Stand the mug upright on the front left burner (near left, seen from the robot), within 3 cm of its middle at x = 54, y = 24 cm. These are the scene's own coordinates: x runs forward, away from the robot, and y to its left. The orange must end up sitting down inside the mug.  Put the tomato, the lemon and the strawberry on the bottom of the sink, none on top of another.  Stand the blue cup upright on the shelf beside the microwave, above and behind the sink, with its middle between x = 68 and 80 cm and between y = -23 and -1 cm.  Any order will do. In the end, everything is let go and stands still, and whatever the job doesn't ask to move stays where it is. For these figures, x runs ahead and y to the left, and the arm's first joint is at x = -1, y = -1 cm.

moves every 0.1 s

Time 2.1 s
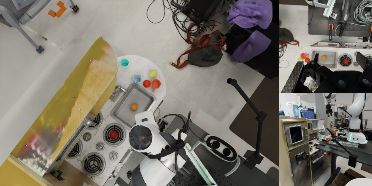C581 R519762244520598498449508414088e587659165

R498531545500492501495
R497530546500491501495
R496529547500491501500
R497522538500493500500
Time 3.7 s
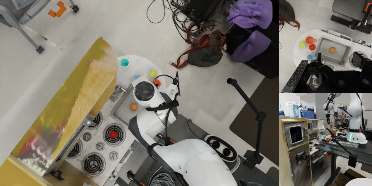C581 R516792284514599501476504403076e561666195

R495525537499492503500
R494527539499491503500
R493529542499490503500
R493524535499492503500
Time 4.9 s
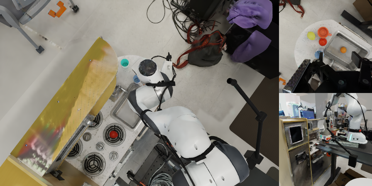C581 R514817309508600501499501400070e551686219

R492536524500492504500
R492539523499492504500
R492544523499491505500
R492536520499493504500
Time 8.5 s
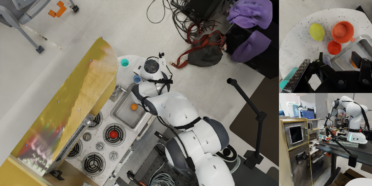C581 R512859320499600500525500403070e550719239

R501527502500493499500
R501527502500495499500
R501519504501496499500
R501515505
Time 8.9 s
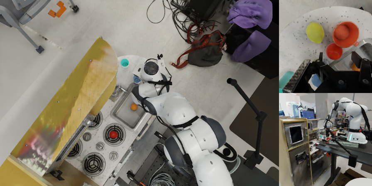C581 R512867319500600499529499404070e549724240

R501512504
R501511504
R501510503
R502511503
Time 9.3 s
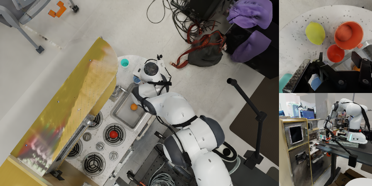C581 R512870320499600499529500404070e549727240

R502511503
R502509503
R502507503
R502505503
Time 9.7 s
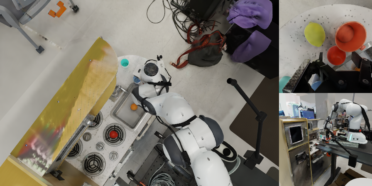C581 R512872320499600499529500404070e549729240

R502503503
R502502502
R502502502
R502501502
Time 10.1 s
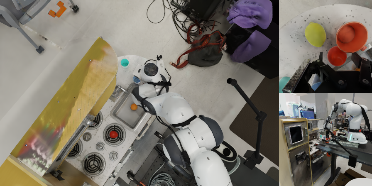C581 R512872320500600500530500405070e549730241

R501501501500499499460
R501501501500500500460
R500501500500501500460
R500500500500501500460
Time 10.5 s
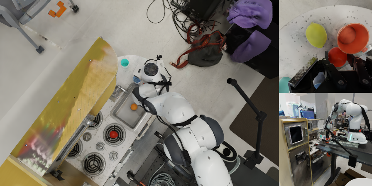C581 R512873321500600500531500405045e549730241

R500500499500501500460
R500500498500501499460
R500500499500501500460
R500500499500501500460
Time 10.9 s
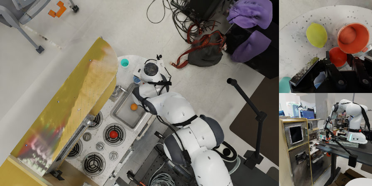C581 R512873321500600500531500405043e550730241

hold
hold
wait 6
R500491499
R500481499
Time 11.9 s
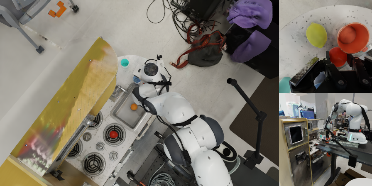C581 R512873321500600500530500405043e549729241

R497474491
R495467484499499499490
R490470470499495499490
R486475458499491499490
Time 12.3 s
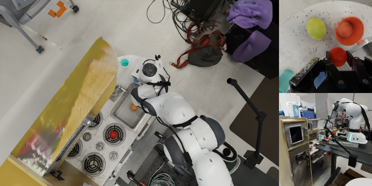C581 R509868318499600500532501405043e549725240

R487481456500490499490
R487488452500488498490
R488492452500486498490
R487493452500484498490
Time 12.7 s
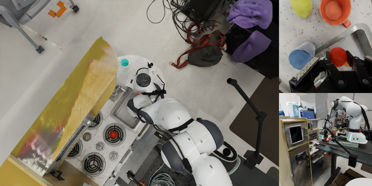C581 R502868305499600500542501409043e546719237

R486496453500483499490
R485498455500481499490
R485499458500481499490
R484502461500481499490
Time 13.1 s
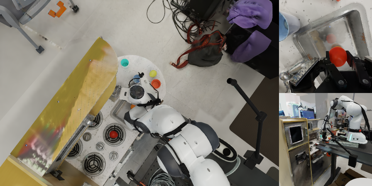C581 R495871292499600500556500417043e542718234

R483504463500481499490
R482507465500481499490
R481512468500481499490
R481517470500481499490
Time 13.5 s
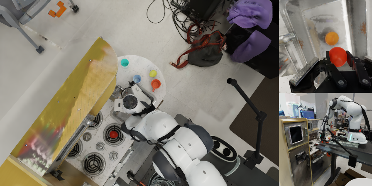C581 R488874280500600499570500428043e537718232

R482520474501483500490
R488516484501487500490
R492517490501489500490
R495516497501490500490
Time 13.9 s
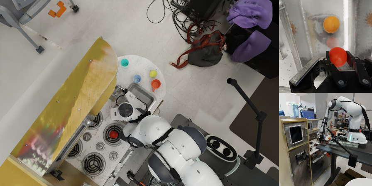C581 R483880272500600499577500437043e534722230

R496516501501491500490
R495516502501492500490
R495514503501493499490
R496512505501493499490
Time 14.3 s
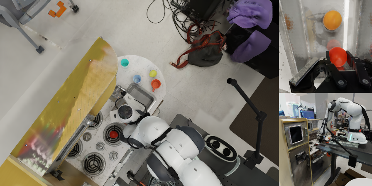C581 R482884269500600499581499441043e533726230

R497511507501494499490
R498510509501494500490
R499510509501494500490
R500509509501495500490
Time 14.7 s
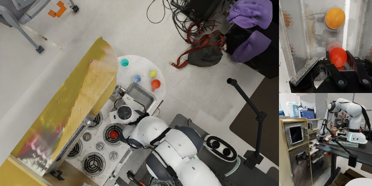C581 R482887269500600499582499443043e532728230

R500508509501496500490
R500506509501496500490
R500504509501497500490
R500502508501497500490
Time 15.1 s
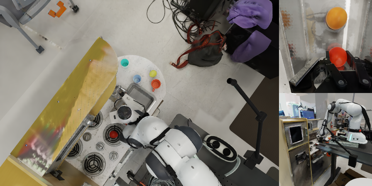C581 R482888269500600499583500444043e532730231

R501501508501497500490
R501501508501497499515
R501501508501497499515
R501501507501498499515
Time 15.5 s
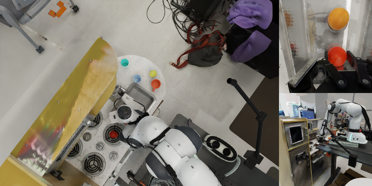C581 R481888270499600499584500445053e532730231

R503501505501498499509
R503501503
R502500501
R501500500
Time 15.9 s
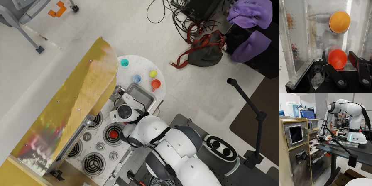C581 R482889272500600500584500446058e532731231

hold
hold
hold
hold
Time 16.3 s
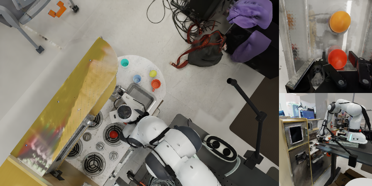C581 R482889271500600500585500447058e532730230

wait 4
R500488500499499500500
R500477500499496500500
R507466509499491500500
R515457517499487500500
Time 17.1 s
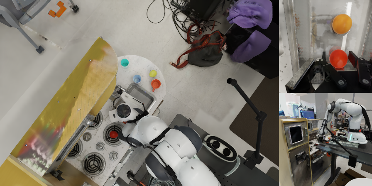C581 R481885274501600501587500451058e533728231

R522459521499486500500
R525466519498487501500
R524474513498489501500
R519481507497490501500
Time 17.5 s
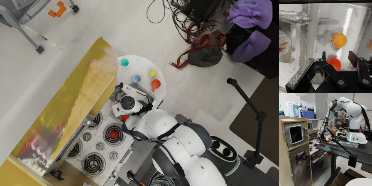C581 R488878283501600502592500460058e538723234

R514485502497492501500
R508488498498494501500
R506488498498495501500
R506489498498495501500
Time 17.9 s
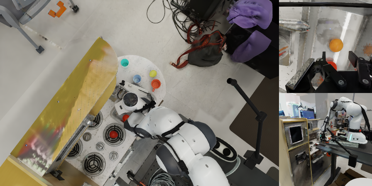C581 R490876286501600501594499465058e541722235

R506489499498495501500
R507488501499496501500
R507488502499496501500
R506489501499496501500
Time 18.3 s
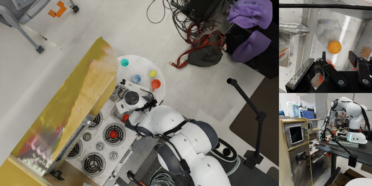C581 R492876287501600501594499467058e543722236

R504490499499497501500
R502491497499498501500
R500491496
R500491495498498501500
R500491495
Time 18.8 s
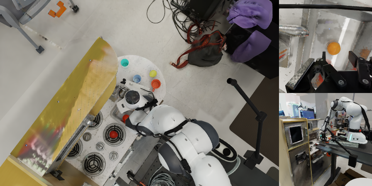C581 R493875288501600501595499468058e544721236

R500491496
R501492497
R502494497
R503497496
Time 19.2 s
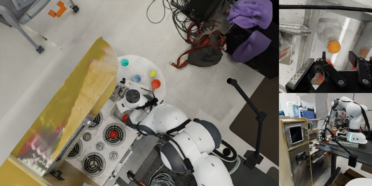C581 R492873288501600500595499469058e545720237

R502499496
R501500497
hold
hold
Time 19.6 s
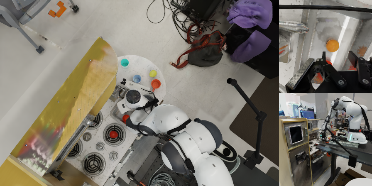C581 R493873286501600499595499469058e546720237

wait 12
R498510503
R498518505
R497527505501500501500
R497533506
R497535506
R496530506
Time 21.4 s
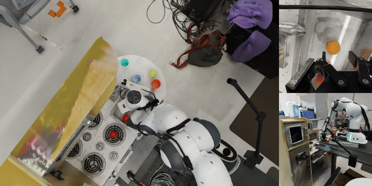C581 R493878287500600499595500469058e545724238

R496526506
R496523506
R496521506
R496520505
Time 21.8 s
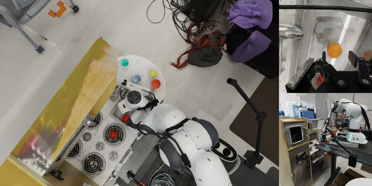C581 R493882287500600499595500469058e545727238

R497520505
R497520504
R498518504
R498516504
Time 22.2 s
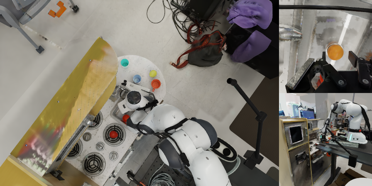C581 R493885287500600499595500469058e544730239

R498515504
R498513504
R498512504
R498511504
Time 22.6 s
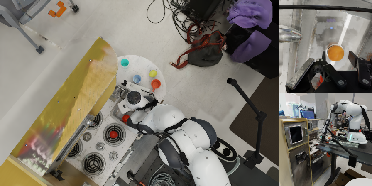C581 R493886287500600499595500469058e544731239

R498510504
R498510503501499500460
R499507502501499500460
R499504501501500500460
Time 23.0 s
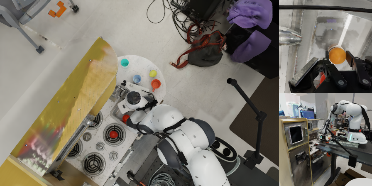C581 R492888288500600500595500470043e544733239

R500501501500500500460
R500500500500500500460
R501500500500500500460
R501500500500500500460
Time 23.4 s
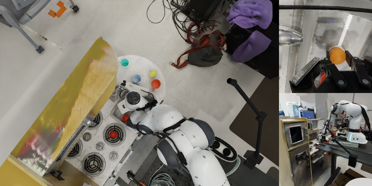C581 R492888288500600500595500470041e544733238

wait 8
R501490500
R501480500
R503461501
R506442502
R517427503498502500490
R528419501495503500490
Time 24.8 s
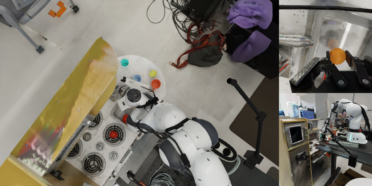C581 R492878294498600503595502469037e546726238

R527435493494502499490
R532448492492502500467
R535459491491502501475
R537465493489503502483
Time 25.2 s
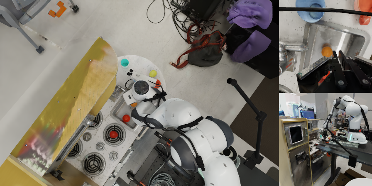C581 R502865298498600500594502467006e554715239

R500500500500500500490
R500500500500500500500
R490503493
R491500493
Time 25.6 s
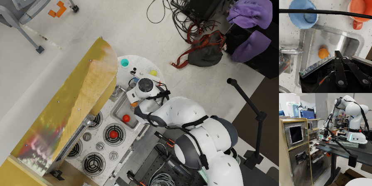C581 R504865298498600499594502467000e557715240

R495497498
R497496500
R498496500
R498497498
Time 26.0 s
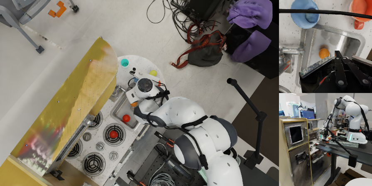C581 R504865299498600499594502467000e556715240

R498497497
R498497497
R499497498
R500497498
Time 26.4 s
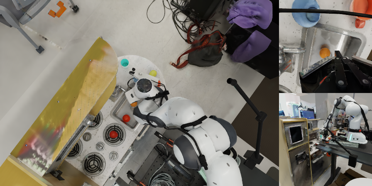C581 R503865298498600499594502467000e556715240

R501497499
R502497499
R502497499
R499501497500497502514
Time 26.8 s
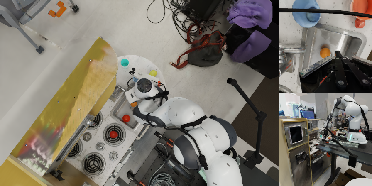C581 R503865299497600499594502466002e556715240

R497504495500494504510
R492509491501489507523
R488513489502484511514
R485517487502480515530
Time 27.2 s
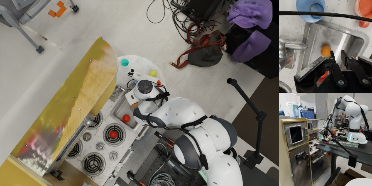C581 R501865297494600500596506474024e557716240

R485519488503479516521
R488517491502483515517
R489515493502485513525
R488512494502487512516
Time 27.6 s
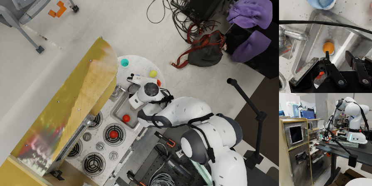C581 R499870294483599499598516489047e563720244

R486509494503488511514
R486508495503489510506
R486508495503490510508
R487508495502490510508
